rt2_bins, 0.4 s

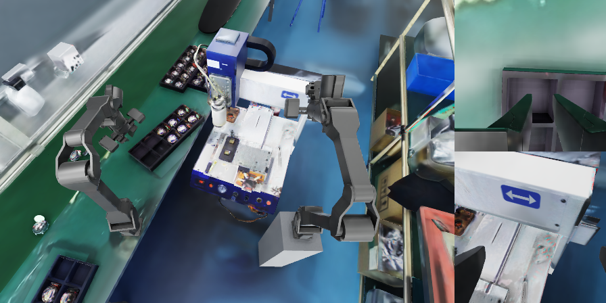R 354 -309 283, 76 0 -65, -1 -100 0, 86. L 333 367 109, 17 9 -98, 84 -54 10, 16. Camera -184 -42 875, 51 1 -86, 2 -100 0

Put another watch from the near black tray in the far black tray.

0 128 128 128 128 128 128 1 168 43 120 129 129 115 209
